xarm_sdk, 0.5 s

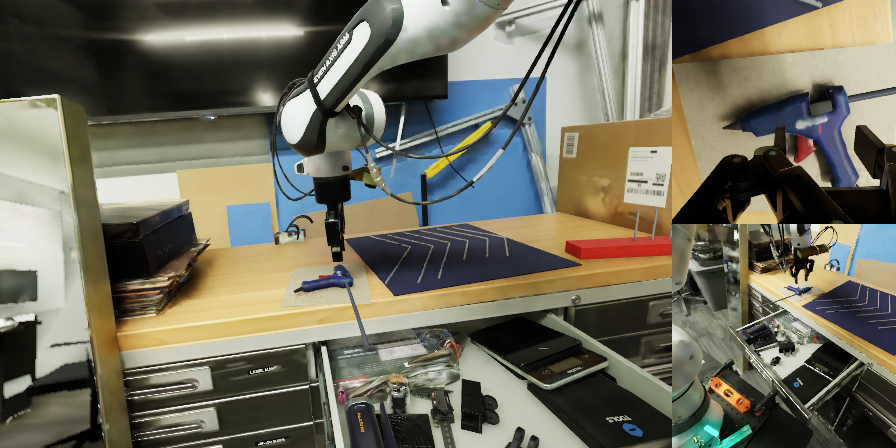R 707 143 78, 4 -5 -100, -91 42 -6, 51. Camera 73 357 298, 92 -31 -23, -33 -94 -7
arm.set_servo_cartesian([707.3, 142.6, 77.7, -176.7, -1.4, -115.0])
arm.set_gripper_position(513)

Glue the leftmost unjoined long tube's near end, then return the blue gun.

arm.set_servo_cartesian([713.5, 192.2, 71.6, -179.7, -0.4, -96.7])
arm.set_gripper_position(514)
